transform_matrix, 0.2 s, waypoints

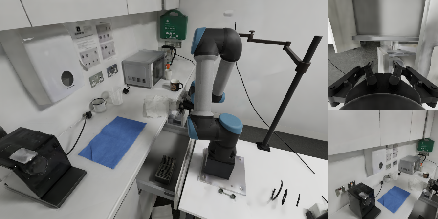R 294 -366 -59, 23 1 -97, 97 0 23, 60. Camera 112 657 707, 27 -77 -58, -94 -33 0
matrix: 0.001 0.973 0.229 0.294 1.000 -0.002 0.007 -0.366 0.007 0.229 -0.973 -0.059; gripper: 0.060

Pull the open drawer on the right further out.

matrix: 0.000 0.973 0.232 0.290 1.000 -0.001 0.003 -0.371 0.003 0.232 -0.973 -0.073
